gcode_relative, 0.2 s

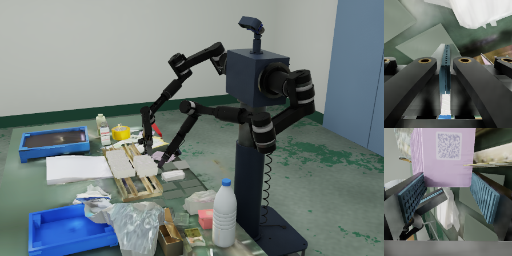R 541 -60 62, 17 89 -43, 2 -44 -90, 53. L 505 13 49, 46 -27 -84, 50 86 0, 0. Camera 954 1670 866, -33 -88 -34, -94 35 0

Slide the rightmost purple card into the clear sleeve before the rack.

T1 G91 G1 X0.0 Y0.0 Z0.0 A0.0 B0.0 C0.0 S47.2
T2 G91 G1 X3.9 Y-2.4 Z-10.1 A0.0 B0.0 C0.0 S1.9
